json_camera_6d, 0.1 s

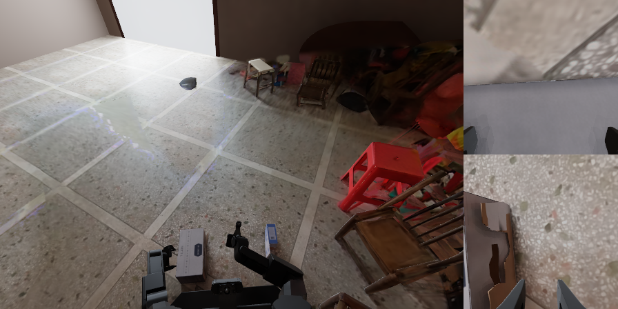R -2 501 1186, -28 29 91, 94 25 21, 23. L -366 665 1300, 48 41 77, -22 -80 56, 91. Camera 1464, -1 -70 -71
{"right": {"position": [-0.002, 0.501, 1.186], "rotation": [0.171, -0.923, 0.346, 0.943, 0.254, 0.212], "gripper": 0.023}, "left": {"position": [-0.366, 0.665, 1.300], "rotation": [-0.848, 0.439, 0.299, -0.216, -0.799, 0.561], "gripper": 0.091}}

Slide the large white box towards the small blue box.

{"right": {"position": [0.001, 0.496, 1.186], "rotation": [0.176, -0.926, 0.334, 0.943, 0.256, 0.211], "gripper": 0.024}, "left": {"position": [-0.329, 0.667, 1.310], "rotation": [-0.836, 0.430, 0.341, -0.175, -0.797, 0.577], "gripper": 0.092}}
